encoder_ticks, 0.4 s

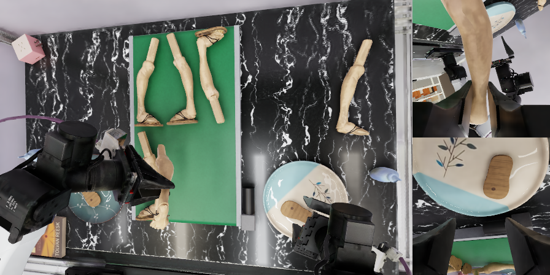R joints -6 83 58 -60 1 103, 268 -302 97, 9 -3 -100, -94 33 -9, 66. L joints -27 123 123 -75 38 -80, 349 -10 224, -8 -63 -77, 76 -54 36, 21. Camera 453 -198 705, -1 20 -98, -1 -98 -20
1976,2997,2709,1365,2061,3222,66,1745,3451,3450,1192,2475,1140,21

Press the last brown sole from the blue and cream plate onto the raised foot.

1975,3000,2685,1339,2046,3233,66,1745,3451,3450,1192,2475,1140,0
